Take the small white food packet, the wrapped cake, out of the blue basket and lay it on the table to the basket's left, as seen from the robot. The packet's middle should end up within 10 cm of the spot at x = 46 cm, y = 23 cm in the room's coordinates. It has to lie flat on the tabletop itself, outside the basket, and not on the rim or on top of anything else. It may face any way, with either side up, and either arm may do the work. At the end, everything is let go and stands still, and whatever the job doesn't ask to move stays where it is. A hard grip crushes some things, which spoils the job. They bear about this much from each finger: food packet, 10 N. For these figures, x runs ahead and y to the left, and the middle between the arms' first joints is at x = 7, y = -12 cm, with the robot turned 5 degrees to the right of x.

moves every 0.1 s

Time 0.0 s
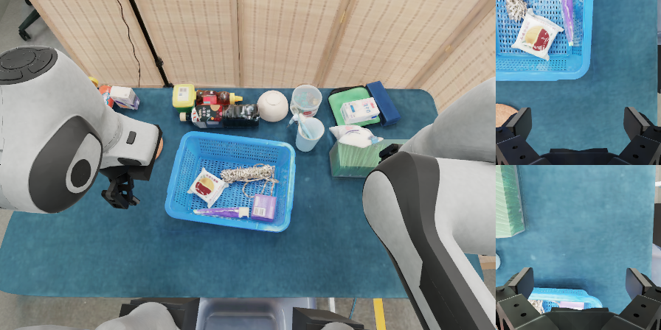C568 R564634284500600500493500400085e553550166 L442637292502600495489496401085e428549178

L507511507500504500500
L515523513501509500500
L512520512501506500500
L511518511501504500500
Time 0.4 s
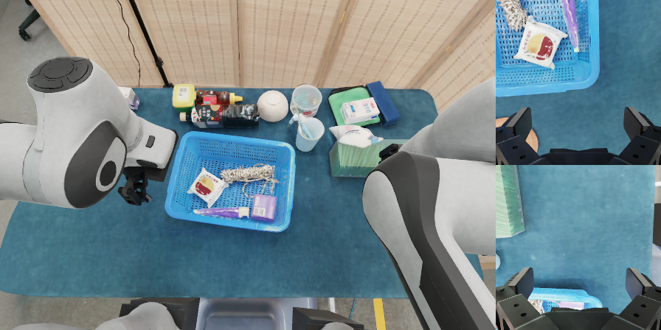C568 R564634284500600500493500400085e553550166 L446644296501600496480497402085e428547185

L512517513501506500500
L517525515500507500500
L518529517500506500500
L517524517501507499500
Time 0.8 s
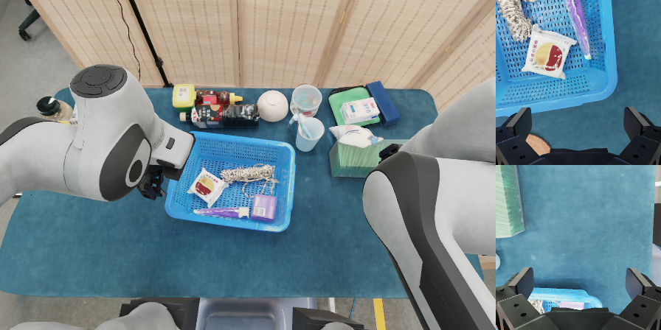C568 R564634284500600500493500400085e553550166 L452653301500600497471497404085e430544195

L517522515501507499500
L516525515500506500500
L516526516501507500500
L516525516501507500500
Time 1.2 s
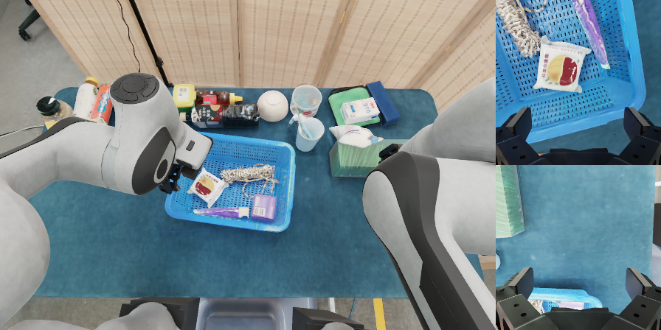C568 R564634284500600500493500400085e553550166 L459664307501600498461498408085e432542209

L513528513501506500500
L510529512500507500500
L510530510500507500500
L508531509501506500500
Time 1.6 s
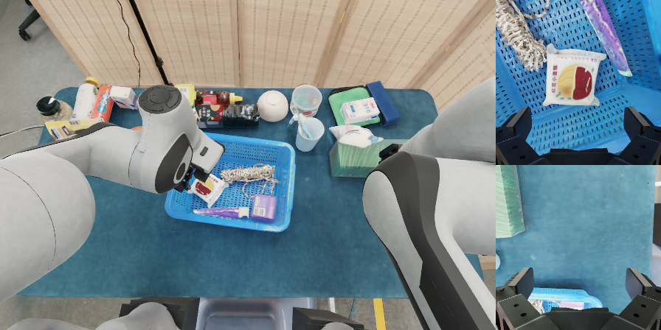C568 R564634284500600500493500400085e553550166 L463676311500600498452499412085e436543222

L505530506501506500500
L503529504501506500500
L502519503501504500500
L501514502
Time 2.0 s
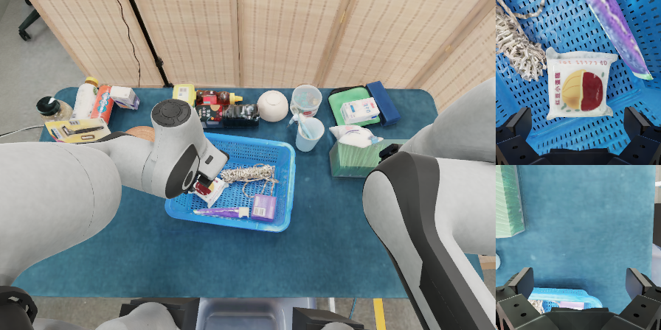C568 R564634284500600500493500400085e553550166 L464686312500600499446500416085e438545232

L500513500
L500515501
L500513501
L500509502
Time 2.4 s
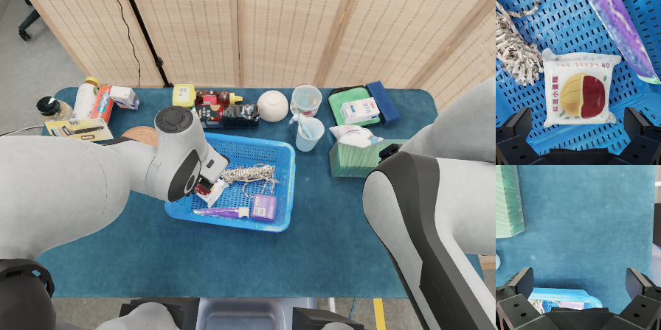C568 R564634284500600500493500400085e553550166 L464691312500600500446500416085e439546236

L500507501
L500508501
L500508501
L500508501
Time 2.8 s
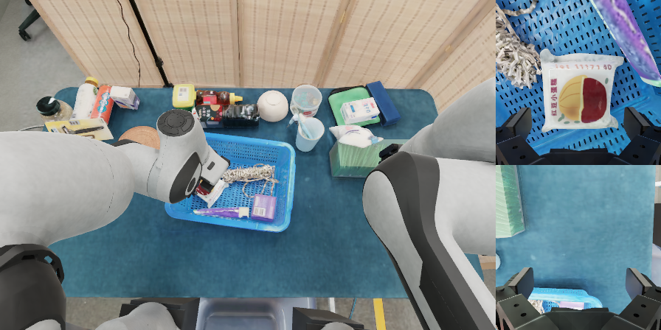C568 R564634284500600500493500400085e553550166 L465693312500600500446500416085e440547238

L500506502
L499503502
hold
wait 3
L500508500
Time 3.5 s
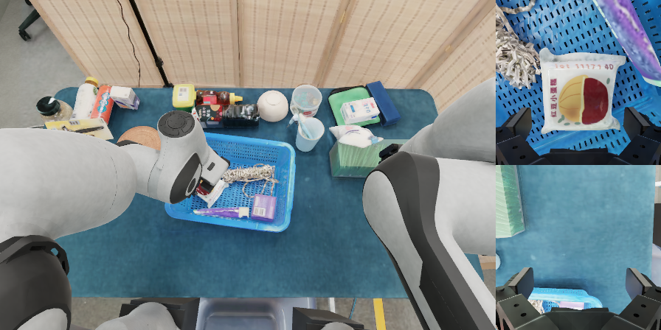C568 R564634284500600500493500400085e553550166 L464695312500600500446500416085e440548240

L499516500
L499522500
L500521500
L500516501
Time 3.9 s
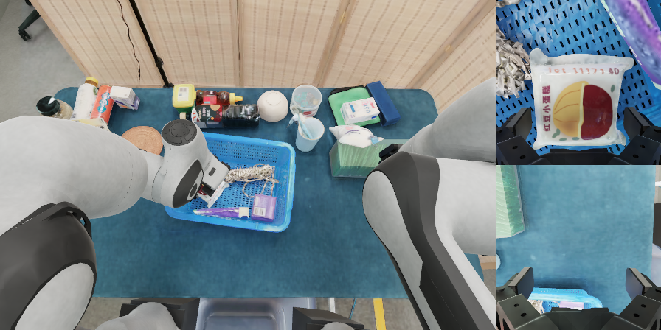C568 R564634284500600500493500400085e553550166 L464703312500600499446500416085e442551247

L500514501
L500510501
L501507500
L501502500500499500484
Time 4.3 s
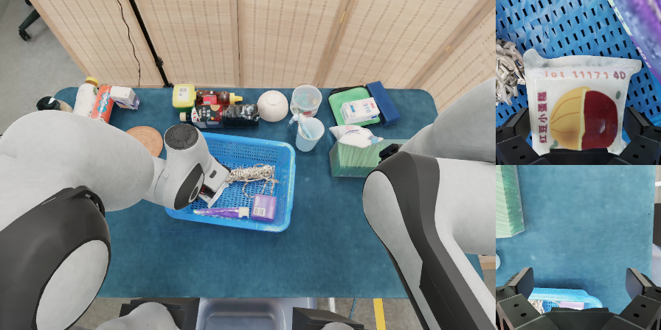C568 R564634284500600500493500400085e553550166 L464707312500600500446500416083e443553251

L500500501500499500484
L500500501500500500487
hold
hold
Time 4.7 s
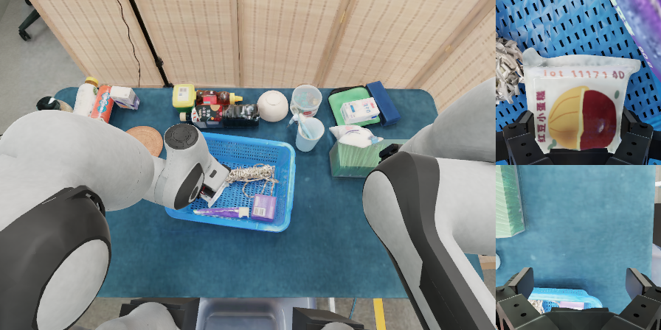C568 R564634284500600500493500400085e553550166 L464707312500600500447500415069e443553250

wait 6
L500494499
L500488500
L500472500
L500462499
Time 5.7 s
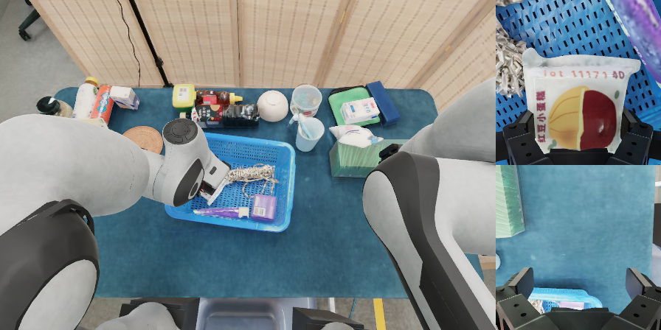C568 R564634284500600500493500400085e553550166 L464700313500600500446500416069e442550245

L499458497
L498461497
L492464498
L488464498
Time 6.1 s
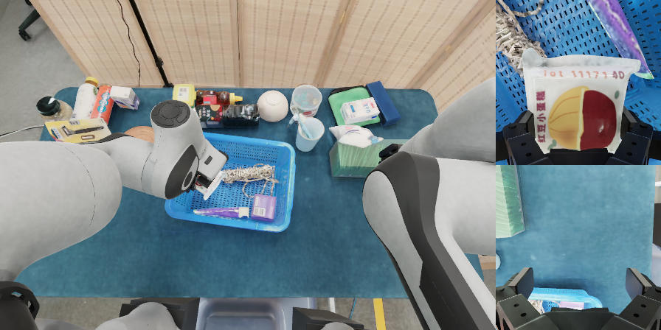C568 R564634284500600500493500400085e553550166 L463685313500600500446500416069e438545231

L490478497
L496493497
L500503498
L500501501
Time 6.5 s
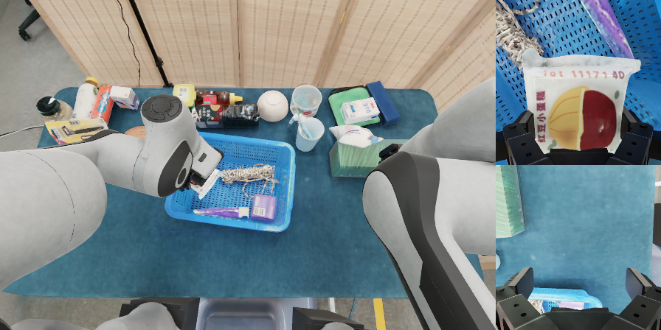C568 R564634284500600500493500400085e553550166 L462681312500600499446500416069e437544226

hold
hold
hold
L487492497
L475484496
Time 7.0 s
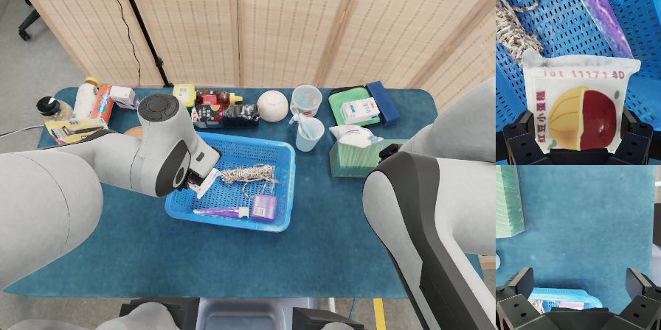C568 R564634284500600500493500400085e553550166 L459679312500600500447500415069e436543225

L465485495
L464493495
L466501495
L479500498
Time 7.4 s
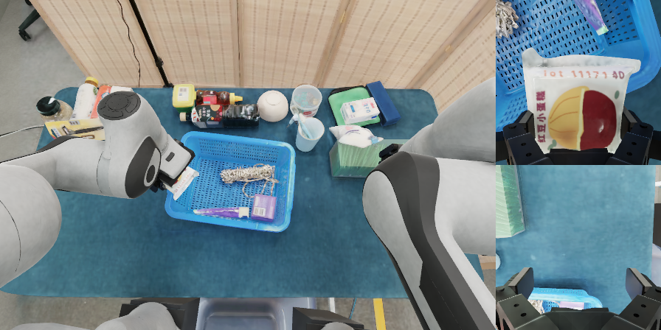C568 R564634284500600500493500400085e553550166 L446676310501600499447500415069e433542218

L478499498
L473500496
L461500495
L476499497
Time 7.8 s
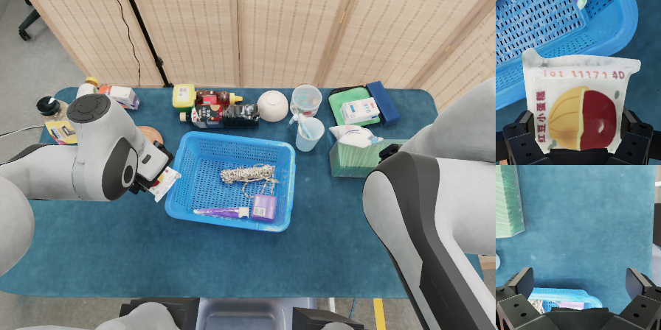C568 R564634284500600500493500400085e553550166 L434676308501600499447500415069e431542216

L481501497
L474503497
L461503496
L475502498
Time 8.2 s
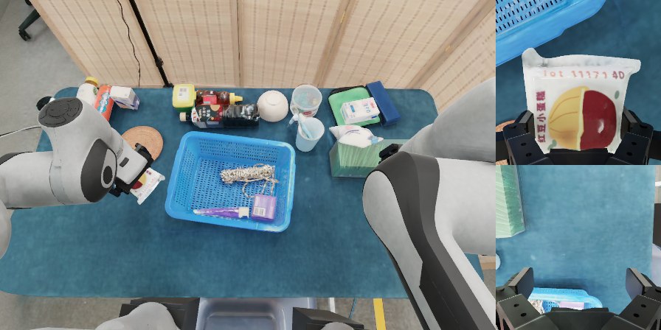C568 R564634284500600500493500400085e553550166 L422677307501600499447500415069e429542215

L482508498
L478515498
L466520496
L479512498
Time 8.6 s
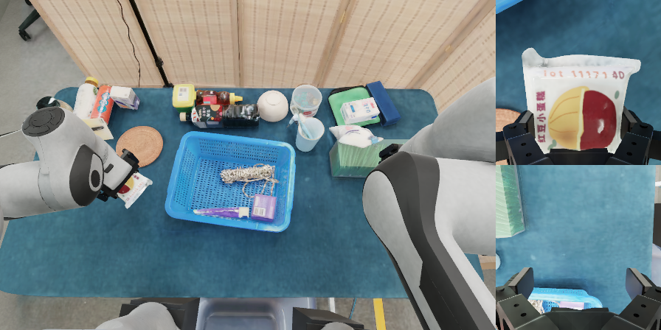C568 R564634284500600500493500400085e553550166 L412682305501600499447500415069e427543221

L490517500
L491526501
L484538499
L489523501
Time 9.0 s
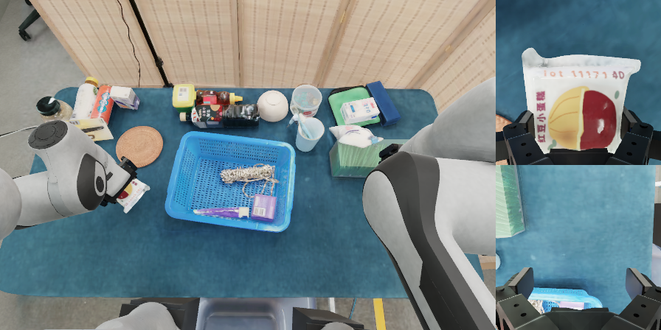C568 R564634284500600500493500400085e553550166 L407693304500600499447499415069e427545231

L497519503
L499525503
L499527500
L499522502
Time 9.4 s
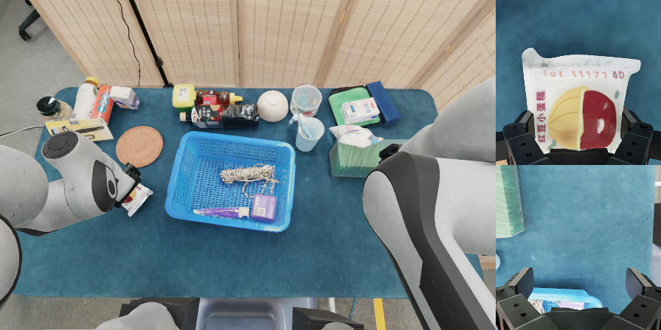C568 R564634284500600500493500400085e553550166 L406702304500600499447499415069e427548241

L500514504
L498516501
L498516500
L500507502
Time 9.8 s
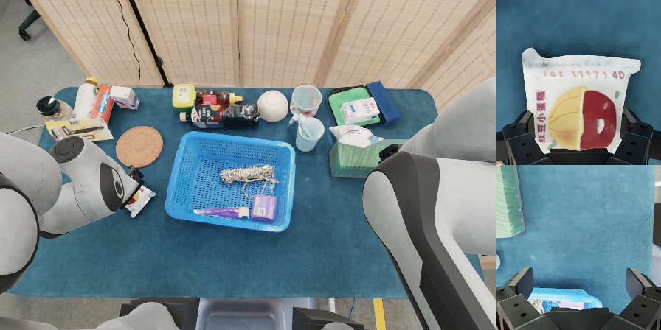C568 R564634284500600500493500400085e553550166 L407707304500600499447500415069e427551248

L500503502
L499503501500500500516
L499502501500500500516
L499501502500500500513
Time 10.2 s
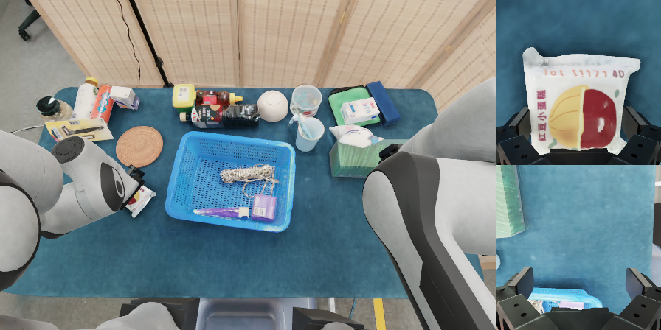C568 R564634284500600500493500400085e553550166 L407707305501600499447500415083e427551248

hold
L499495501
L499489500
L499473500
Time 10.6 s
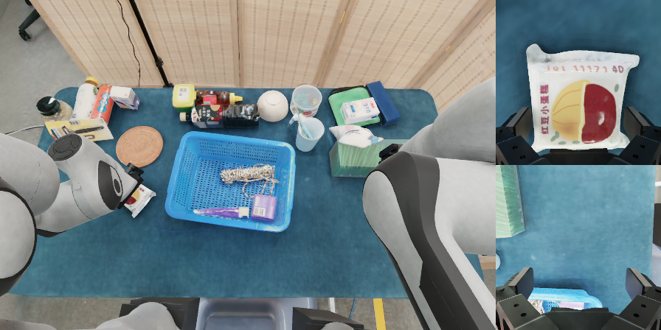C568 R564634284500600500493500400085e553550166 L406706305501600500447500415085e427550247

L501462499
L501454498
L500453497
L499461498
